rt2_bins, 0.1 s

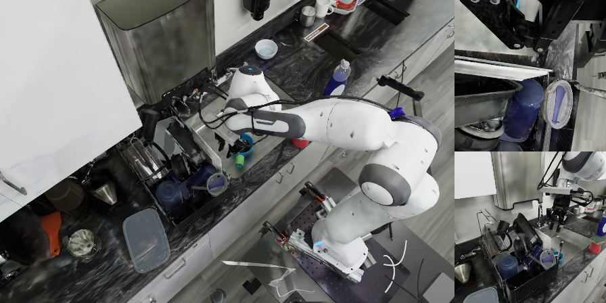R 457 135 292, -6 35 -93, -100 -5 5, 37. Camera 46 510 1354, 34 -32 -89, -68 -73 0

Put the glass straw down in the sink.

0 127 147 131 124 126 124 150
